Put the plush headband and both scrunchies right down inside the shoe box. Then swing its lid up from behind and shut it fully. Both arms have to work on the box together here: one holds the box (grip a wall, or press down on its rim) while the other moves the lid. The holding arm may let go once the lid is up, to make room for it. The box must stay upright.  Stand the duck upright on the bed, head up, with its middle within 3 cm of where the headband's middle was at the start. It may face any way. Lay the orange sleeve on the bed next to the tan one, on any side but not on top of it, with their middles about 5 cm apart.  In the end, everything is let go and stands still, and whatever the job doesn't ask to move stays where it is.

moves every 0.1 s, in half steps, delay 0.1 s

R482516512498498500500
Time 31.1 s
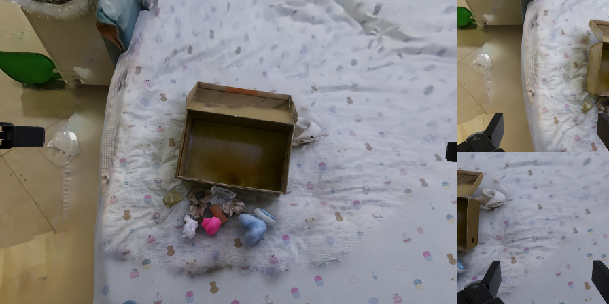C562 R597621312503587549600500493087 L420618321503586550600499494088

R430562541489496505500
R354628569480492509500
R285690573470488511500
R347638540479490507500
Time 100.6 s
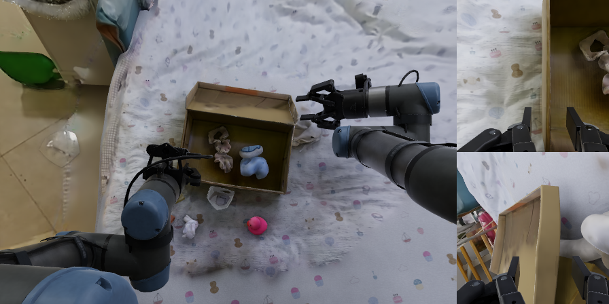C562 R550699389413544523530583453053 L470705349506574567599504487036

R471514507 L500508508
R477510506 L502506508
R477512506 L501502506500500500464
R475514506 L500498502500500500464
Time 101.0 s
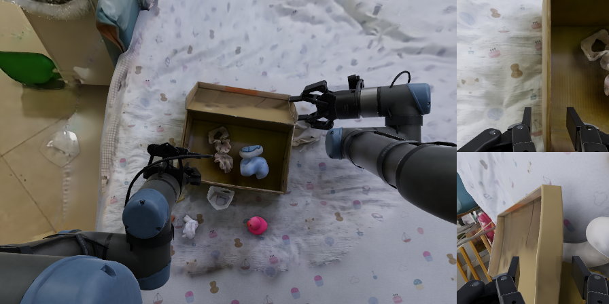C562 R546701390413544523530583453053 L470706350506574567599504487035

R479512505 L498498500500500500466
R482508504 L498498500500500500481
R486506503
R490498509510496498500 L500498500500498500495
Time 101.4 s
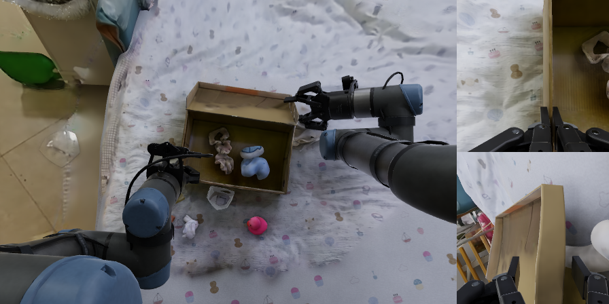C562 R542703391413544523530583453053 L470706350506574567599504487005

R496488511521492495500 L500498500500498500495
R501478514533488492500
R501472514537488489500
R500474510527492494500
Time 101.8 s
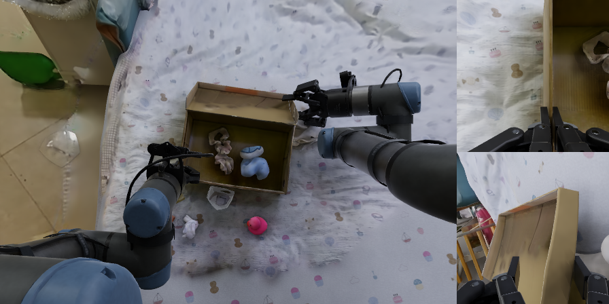C562 R542700393413543524536588470053 L470706350506574567599504487005

R500474508527494494500
R500472508529492493500
R501476506527492492500
R501474504527492492500
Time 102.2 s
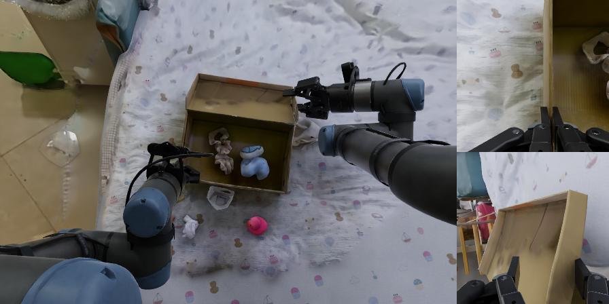C562 R542696395414543528541590488053 L470706350506574567599504487005

R499470504529492491500
R499474502525492492500
R498474500525492492500
R500472498527492492500
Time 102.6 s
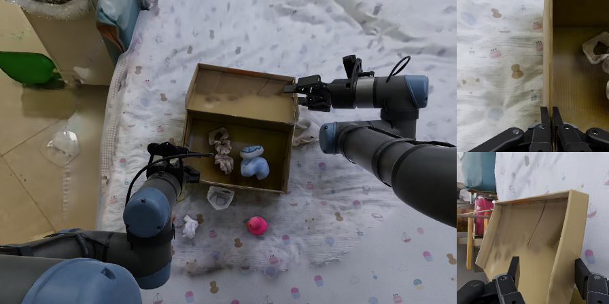C562 R543692395415542530545589503053 L470706350506574567599504488005

R500472498527492492500
R499472496526494490500
R499470494526494490500
R499468494526494490500
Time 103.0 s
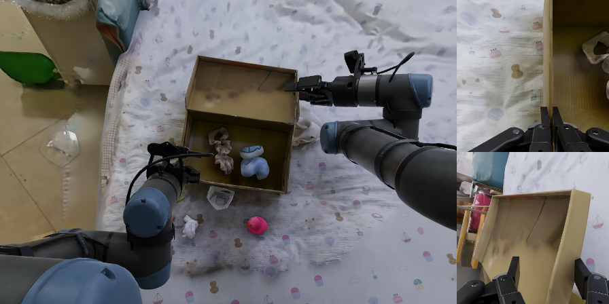C562 R543687395416542534551584521053 L470706350506574567599504488005

R498470492526492490500
R500470490528492489500
R499470488528492489500
R499472486526494490500
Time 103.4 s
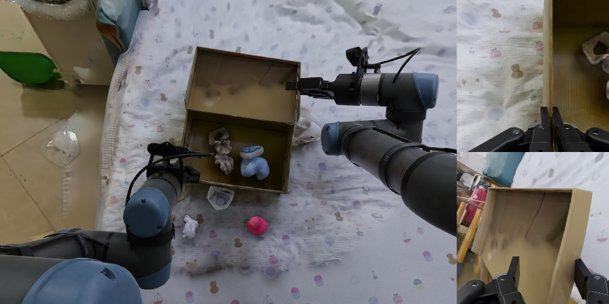C562 R543682393417541537554575537053 L470706350506574567599504488005

R496472484528494487500
R496472482526494488500
R498472482526494488500
R497474480526494488500
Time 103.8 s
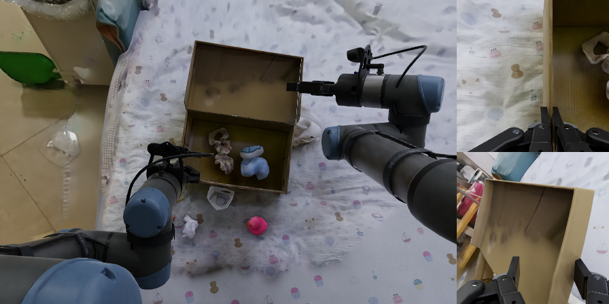C562 R543677391419541541558564551053 L470706350506574567599504488005

R497476480526494488500
R496478476526494488506
R496478474524492488506
R496478472525492486506
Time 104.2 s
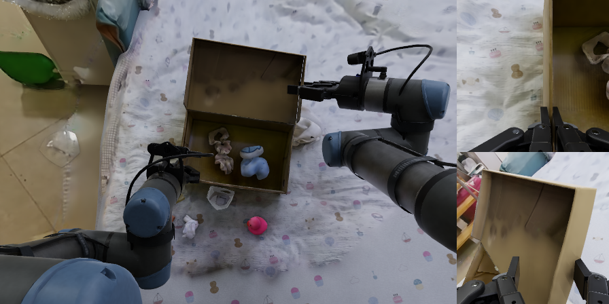C562 R542673386420541545560549563059 L470706350506574567599504488005

R496484482516494490500
R497488480516496490500
R496488476516494490500
R495486468522492487500
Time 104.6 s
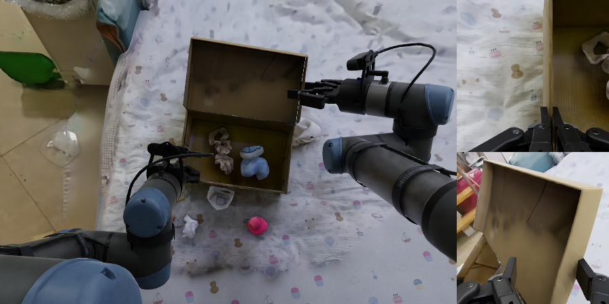C562 R542671383421541546561538570059 L470706350506574567599504488005

R494488477516494490500
R496492476516494490500
R496492474518494488500
R496492466523492484500
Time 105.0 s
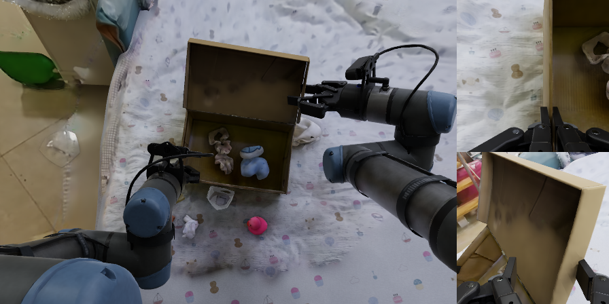C562 R542670378422542547560525576059 L470706350506574567599504488005

R496492474518494488500
R496494474516494490500
R496496474518492490500
R494496466522490487500
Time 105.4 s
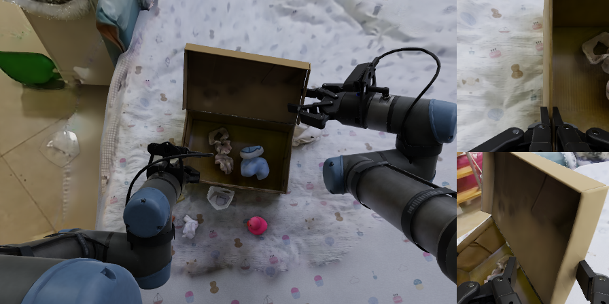C562 R541669373424542549558511581059 L470706350506574567599504488005

R496498476516494488500
R496496476516494488500 L500500500500500500525
R498498474518492488500 L500500500500500500525
R496496466523488486500 L500500500500500500525
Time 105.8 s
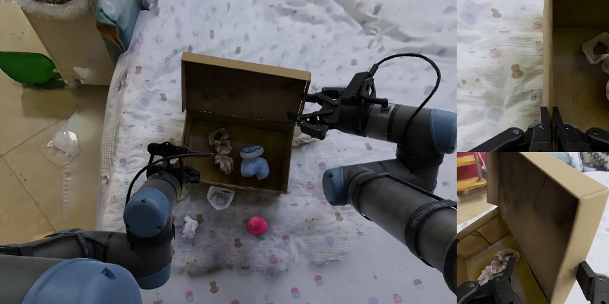C562 R541669368425543550554497584059 L470706350506574567599504488017

R497498478514492490500 L500500500500500500513
R495500479514492490500 L498492492
R496502474516490490500 L498484484
R494502466523488486500 L499478478
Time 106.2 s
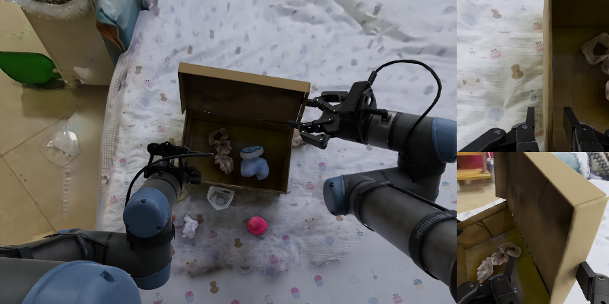C562 R540669364425542550549485586059 L470704349506574567599504488030

R497500478516492490500 L499486486
R497502480514494490500 L495484487
R497506478516492490500 L492482485
R495508470520490487500 L490476482
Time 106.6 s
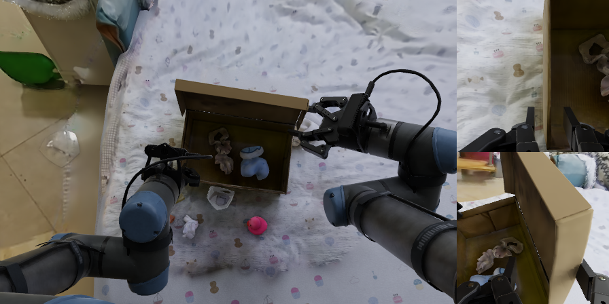C562 R540670360425542551542472586059 L469700346506574567599504488030

R497506478514492490500 L493484487
R498504482512492491500 L484488492
R498506484514492490500 L476490495
R497508480516492490500 L469488497
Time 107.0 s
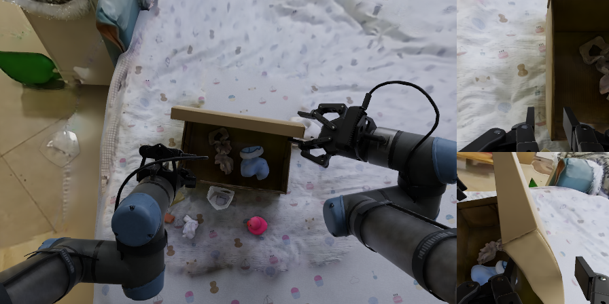C562 R539671356425542550535462585059 L467697345506574567599504488030

R497508478516492490500 L471490499
R496506484513494493500 L479492499
R496508484514492490500 L477492497
R498510482514492490500 L475490498
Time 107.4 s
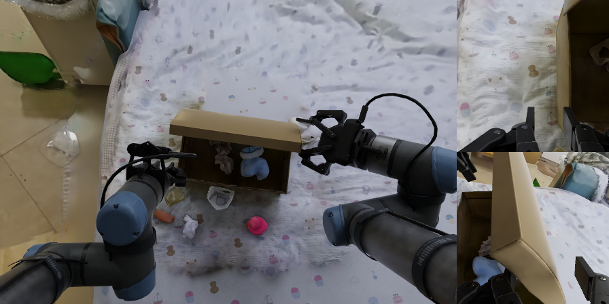C562 R539672353425542551529452583059 L462695345506574567599504487030

R496516476518490488500 L469488497
R497512480516492488500 L475490498
R495516481518492488500 L474492496
R497520478520490487500 L472492496
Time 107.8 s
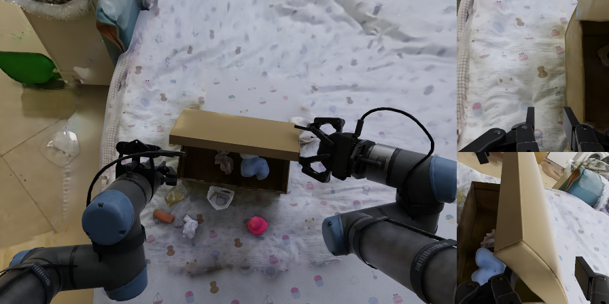C562 R538675349425542551521442579059 L457693344506574567599504488030

R496522474522488487500 L470490497
R498516482514492490500 L479492499
R496516484514492490500 L481494498500500500540
R496520482516492488500 L481494498500502500540
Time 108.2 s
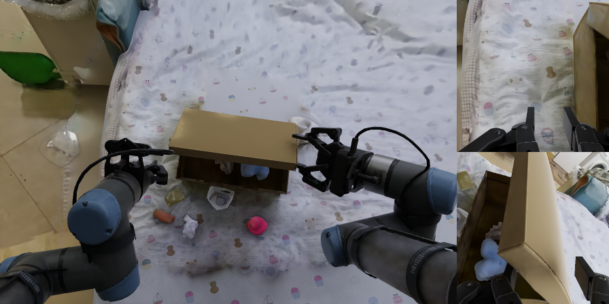C562 R538678346425542551512432572059 L453691344506574567599504488031

R497526478519488485500 L477492497500500500540
R498520484514492489500 L483494498500500500540
R499520486514492490500 L483496498500500500532
R496522484516492490500 L483496498500500500520
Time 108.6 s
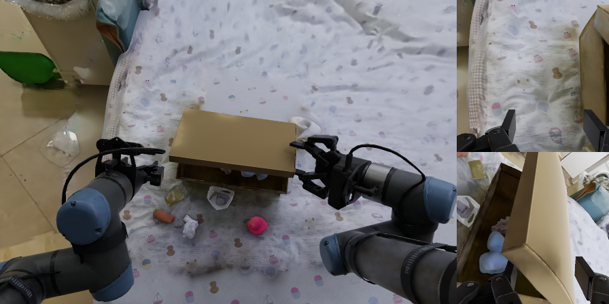C562 R538682343425542551502424565059 L449690344506573568599504487079

R495528481520488487500 L481494498500500500508
R497524486514490489500 L485494497
R499524488514492490500 L485496497
R497526488514492490500 L487496497
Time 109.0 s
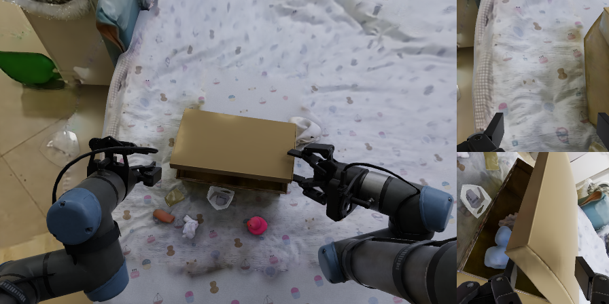C562 R537686340425542551493418557059 L446688344506573568599504487087

R497532486518490488500 L485496497
R497528488516490488500 L487496499
R501528487516490488500 L483494498
R501528487516492490500 L479494499
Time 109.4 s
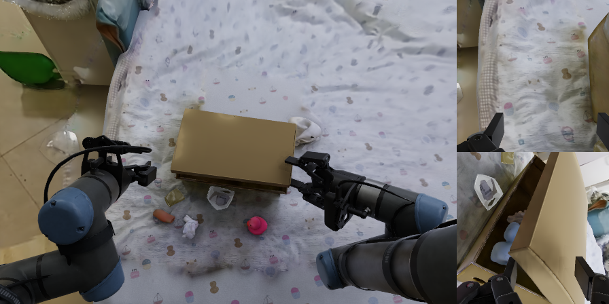C562 R537691338425542551483413547059 L444687344506573568599504487087

R502520489511494493500 L484494500
R504520491511494493500 L485496499
R507522488512492491500 L485494499
R506518490509494494500 L485494499
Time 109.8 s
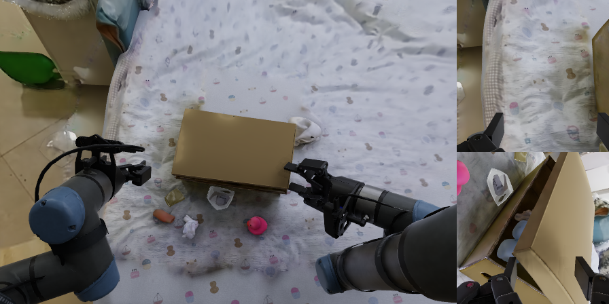C562 R538696336425542551477411539059 L440686343506573568599504487087

R508514492507496494500 L487494499
R513514495509496494500 L487494499
R522508489507496494500 L485494499
R523496484 L490496500
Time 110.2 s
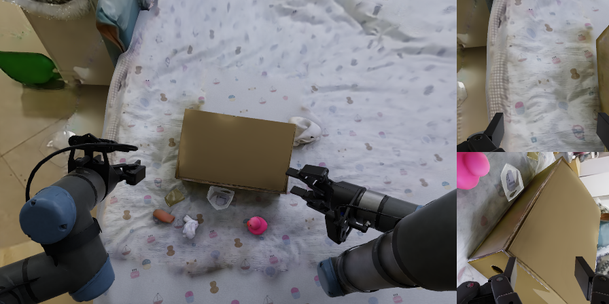C562 R540698335425542551472410533059 L438685343506573568599504487087

R524486482 L490496500
R524484482 L492496500
R518488488 L494498499
R531458491490508509500 L478468503
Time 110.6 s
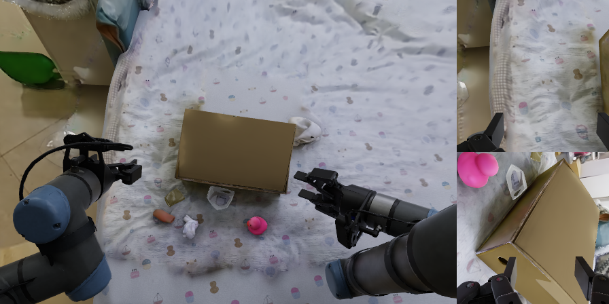C562 R544696332425542551472410534059 L437684343506573568599504487087

R543430492477514516500 L458438506
R555402491468518522527 L445412509
R551404490468518522527 L446414507
R532438497481512515525 L466446504
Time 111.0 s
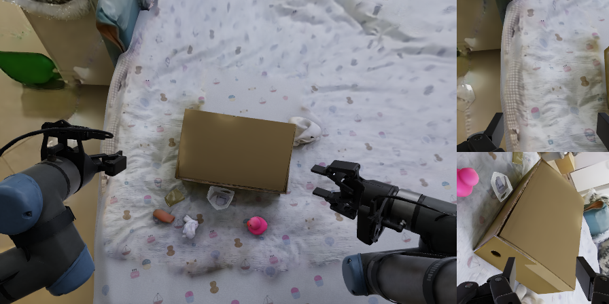C562 R553681331425543551487415551074 L428671344506573568599504487087

R512474499493506506512 L486478501
hold
hold
hold
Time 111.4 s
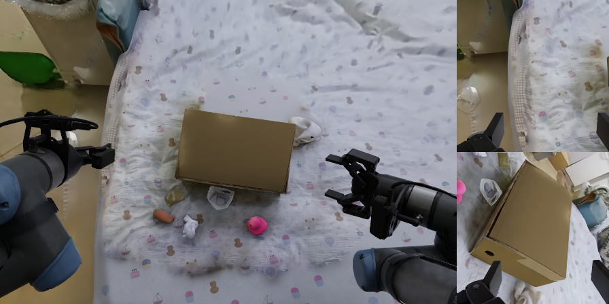C562 R554678331425542551490417554086 L427668345506573568599504487087

hold
hold
hold
hold
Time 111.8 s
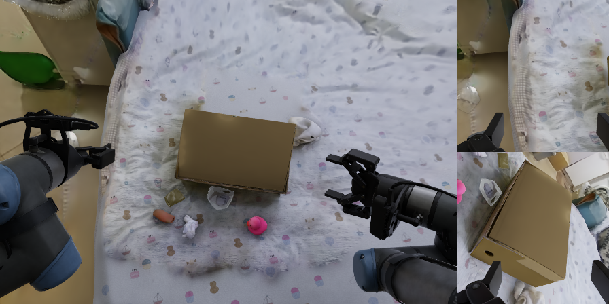C562 R554678331425542551490416554086 L427668345506573568599504487087

hold
hold
hold
hold
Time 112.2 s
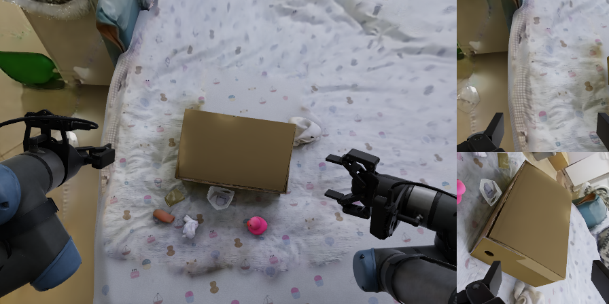C562 R554678331425542551490416554086 L427668345506573568599504487087

hold
hold
hold
hold
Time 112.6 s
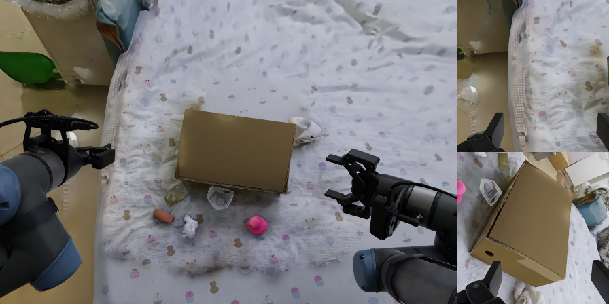C562 R554678331425542551490416554086 L427668345506573568599504487087

done
